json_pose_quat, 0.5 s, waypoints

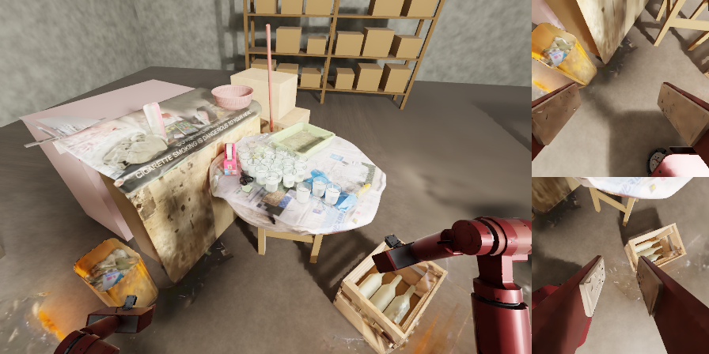R 580 -340 193, 42 2 -91, 26 -96 10, 29. L 545 401 -39, 59 0 -80, -1 -100 -1, 74. Base. Camera 220 -2 762, 79 0 -62, 0 -100 1
{"right": {"position": [0.580, -0.340, 0.193], "rotation": [0.022, 0.966, 0.141, 0.213], "gripper": 0.029}, "left": {"position": [0.545, 0.401, -0.039], "rotation": [0.004, -0.950, 0.004, -0.312], "gripper": 0.074}, "base": [0.000, 0.000, 0.000]}

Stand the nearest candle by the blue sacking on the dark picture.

{"left": {"position": [0.546, 0.401, -0.039], "gripper": 0.073}, "base": [0.024, -0.007, 0.030]}
